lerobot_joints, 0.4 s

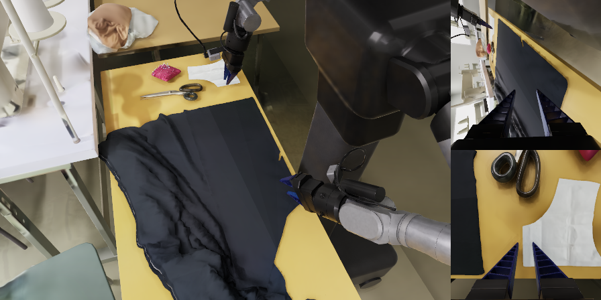R joints 30 -76 11 -100 -68 28 -88, 167 -506 23, 32 1 -95, 3 -100 0, 31. L joints 2 62 -63 -117 -8 0 147, 140 61 59, 25 -78 -58, -37 47 -80, 47. Camera 463 556 904, -17 -62 -77, -96 27 0
{"right_j1.pos": 30.2, "right_j2.pos": -76.1, "right_j3.pos": 11.3, "right_j4.pos": -99.7, "right_j5.pos": -68.4, "right_j6.pos": 27.8, "right_j7.pos": -87.7, "right_grip.pos": 30, "left_j1.pos": 2.4, "left_j2.pos": 61.8, "left_j3.pos": -63.4, "left_j4.pos": -116.8, "left_j5.pos": -8.4, "left_j6.pos": 0.5, "left_j7.pos": 147.2, "left_grip.pos": 46}

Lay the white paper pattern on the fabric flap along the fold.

{"right_j1.pos": 28.6, "right_j2.pos": -74.8, "right_j3.pos": 12.8, "right_j4.pos": -98.0, "right_j5.pos": -68.6, "right_j6.pos": 27.7, "right_j7.pos": -89.4, "right_grip.pos": 0, "left_j1.pos": 2.4, "left_j2.pos": 61.8, "left_j3.pos": -63.4, "left_j4.pos": -116.8, "left_j5.pos": -8.4, "left_j6.pos": 0.5, "left_j7.pos": 147.2, "left_grip.pos": 45}
